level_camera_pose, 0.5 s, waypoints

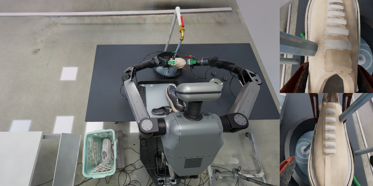R 388 923 638, -78 53 33, 0 -52 85, 90. L 269 962 664, 58 68 44, -1 54 -84, 54. Camera 1166, 0 93 36, 100 0 0
R597731410422553533500448585090 L567741416558568544499554416054

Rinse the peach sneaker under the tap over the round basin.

R590735413420553529498450587091 L567741416558568544499554416015
